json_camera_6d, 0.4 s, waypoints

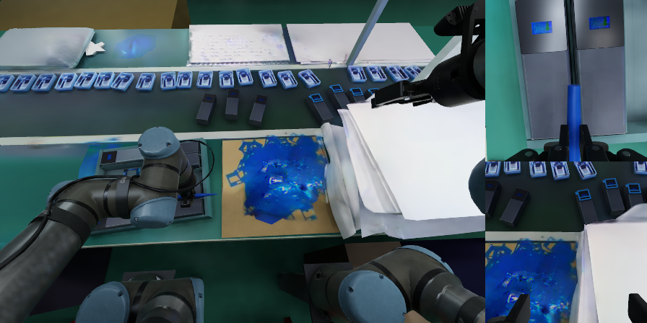R 326 -127 438, -4 -3 100, 100 -6 4, 88. L -170 112 679, -1 48 88, -8 -87 48, 12. Camera 750, 1 -47 -88
{"right": {"position": [0.326, -0.127, 0.438], "rotation": [-0.058, -0.998, -0.029, 0.998, -0.060, 0.035], "gripper": 0.088}, "left": {"position": [-0.170, 0.112, 0.679], "rotation": [-0.996, 0.067, -0.052, -0.083, -0.875, 0.478], "gripper": 0.012}}

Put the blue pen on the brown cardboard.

{"right": {"position": [0.326, -0.127, 0.438], "rotation": [-0.059, -0.998, -0.029, 0.998, -0.060, 0.035], "gripper": 0.088}, "left": {"position": [-0.019, 0.113, 0.694], "rotation": [-0.996, 0.067, -0.050, -0.083, -0.876, 0.474], "gripper": 0.000}}
